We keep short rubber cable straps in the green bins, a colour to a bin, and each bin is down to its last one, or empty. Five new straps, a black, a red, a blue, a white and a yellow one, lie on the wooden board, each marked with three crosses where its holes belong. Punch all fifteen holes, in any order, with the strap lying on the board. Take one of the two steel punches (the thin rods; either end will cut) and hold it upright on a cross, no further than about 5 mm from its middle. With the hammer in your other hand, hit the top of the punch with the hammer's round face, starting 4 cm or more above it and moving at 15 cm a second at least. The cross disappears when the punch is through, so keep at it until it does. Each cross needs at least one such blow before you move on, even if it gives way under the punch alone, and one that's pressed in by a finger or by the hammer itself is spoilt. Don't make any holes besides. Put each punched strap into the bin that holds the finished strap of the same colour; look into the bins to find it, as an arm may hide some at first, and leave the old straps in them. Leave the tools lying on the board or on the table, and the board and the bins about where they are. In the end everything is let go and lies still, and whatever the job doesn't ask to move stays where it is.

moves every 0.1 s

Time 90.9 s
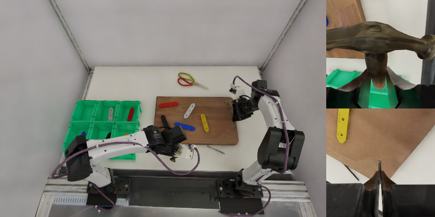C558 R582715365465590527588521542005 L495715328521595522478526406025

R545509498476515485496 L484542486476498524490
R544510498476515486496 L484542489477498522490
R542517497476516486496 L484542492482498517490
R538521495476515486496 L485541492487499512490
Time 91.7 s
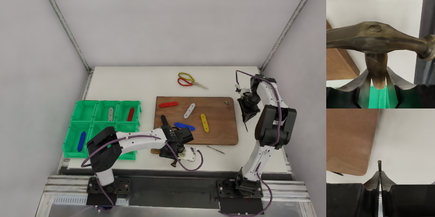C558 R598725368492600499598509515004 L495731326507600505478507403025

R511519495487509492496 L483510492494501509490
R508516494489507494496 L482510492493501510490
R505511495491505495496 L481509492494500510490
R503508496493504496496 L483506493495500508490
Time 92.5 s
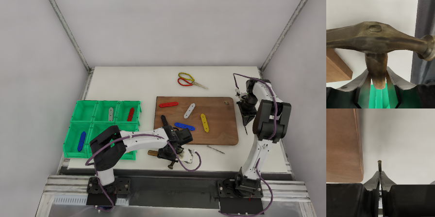C558 R600733366499599488600502505005 L491734325499600500478500403025

R502507498495501498496
R502504499496501499496
R502501499
R502501500 L502499501
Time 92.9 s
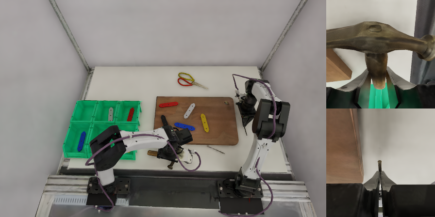C558 R600734366500599486600501504005 L491734324499600499478499403025

R502501499 L502499501
R502501498
R501500496
R501499496
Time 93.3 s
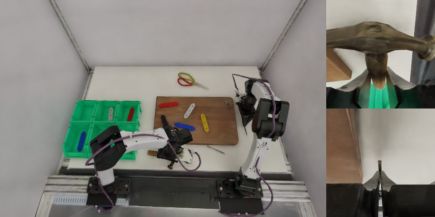C558 R601734366500599485600500504005 L491734324499600499478499403025

R500498497
R501499498
hold
hold
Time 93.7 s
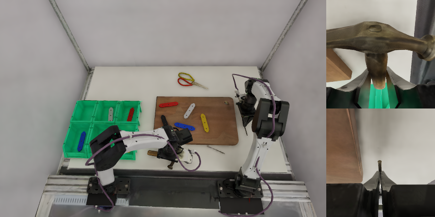C558 R601734366500599484600501504005 L491734324499600499478499403025

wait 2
R500505500 L501505501
R500509500 L501509501
R500512500 L501512500
R500514500 L500514500
R500516499 L498516499
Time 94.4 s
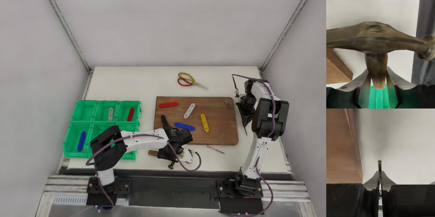C558 R601735366500599484600500504005 L491735325500600500478500403025

R500516498 L498517499
R500516498 L498516499
R500515499 L498515499
R500514499 L498514499
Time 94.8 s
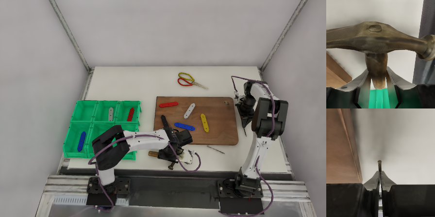C558 R601738366500599484600501504005 L491738325500600500478500403025

R500511499 L498511499
R499509498 L498509499
R499507498500500500521 L497508499499500500522
R499507498500500500521 L497507498499500500522
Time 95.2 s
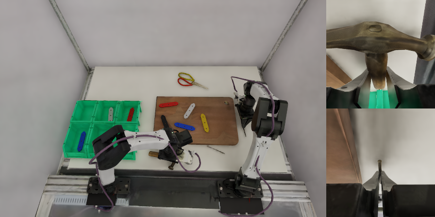C558 R601739366500599484600500504014 L492739325500600500478500403034

R500507498500500500519 L497507498499500501521
R500507498 L497506498
R500506498 L498504499
R500503499 L498504499
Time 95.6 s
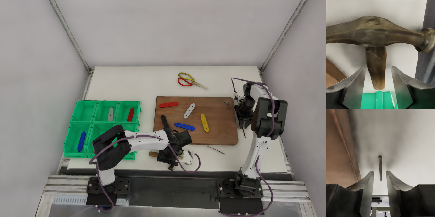C558 R601740366500599484600501504024 L491740325500600500478500403045

L498503499
L499502499
hold
hold
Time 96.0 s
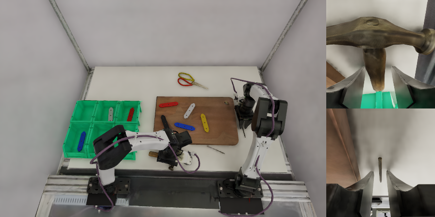C558 R601741366500599484600500504024 L491741325499600500478500403045

hold
R500484500 L500485500
R500469500 L500470500
R492454501503499500500 L500457502500496499500
R485440504507499500500 L503445506501491497500
R472446505511498501500 L505449511502483495500
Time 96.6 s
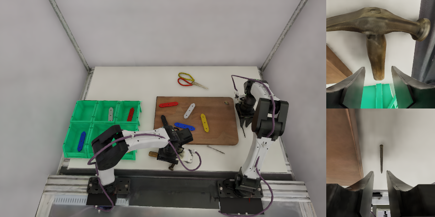C558 R600734366500599484600500505024 L491733326499600500480500402045

R460455506514498502500 L502458513502476495500
R452470508516498503519 L500471514502471496500
R449485505515499504519 L499478515501469496500
R450493507516500505514 L503481518502468495500
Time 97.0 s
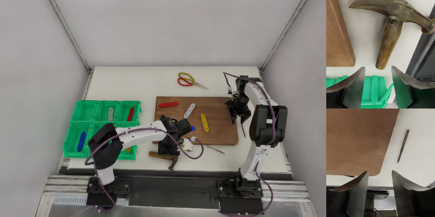C558 R587726365501600494600499509043 L491727330502600501503501400045

R450494512518500505500 L505483521503467495500
R450492517520501505500 L506486522503467495500
R449489519521501505500 L507489522503467495500
R449489519521501505500 L506492522502467496500
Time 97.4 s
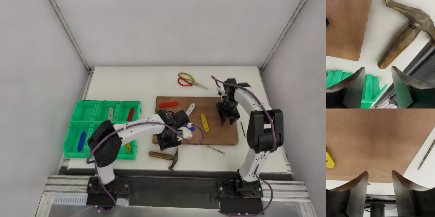C558 R573727366500600506599500512043 L491726336505600503532501405045

R449490518521501506500 L507493523502467495500
R449490518521501506500 L508493525503467495500
R449490519521500506500 L509492526504466495500
R450488520521500506500 L511492527505466494500
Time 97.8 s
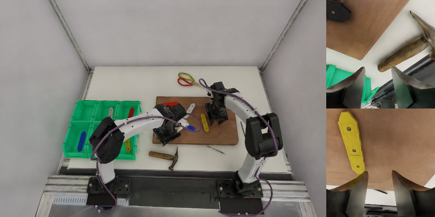C558 R559728367496598519599501515043 L491726341505600505557501418045

R451488521521501505500 L512492528506466494500
R466487519518502505500 L512492529506467493500
R480486518514503504500 L512492530506467493500
R492485516511503503500 L512492531506466493500
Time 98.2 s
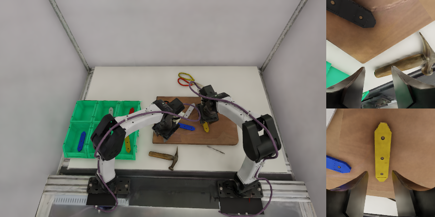C558 R549729368494596528599502516043 L492726347506600508578501438045

R496485514509503503500 L512492531506466494500
R497485512508502502500 L512492531506466494500
R497485511508501503500 L512492531506466494500
R497486510507501502500 L511492532507466494500
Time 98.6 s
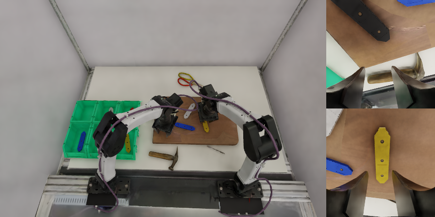C558 R548728370494595531599502515043 L493727352505599511591500459045

R498490507505500502500 L510491532507466494500
R499496504 L510491533507466494500
L510491533507466494500
L510491532507467494500
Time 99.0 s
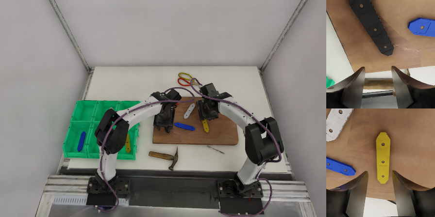C558 R548725371492593535599503514043 L494727359504599515600498491045

L509491530506470495500
L508491527506474495500
L507491522506481496500
L505491519505483497500
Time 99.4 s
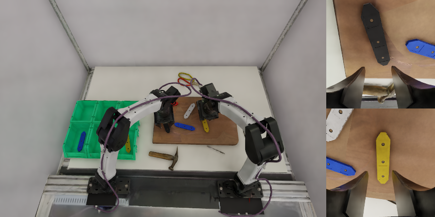C558 R548725371492593535599503514043 L495728364503598517599496510045

L506491519505484497500
L506491521506483497500
L504491521506482497500
L503491519505484498500
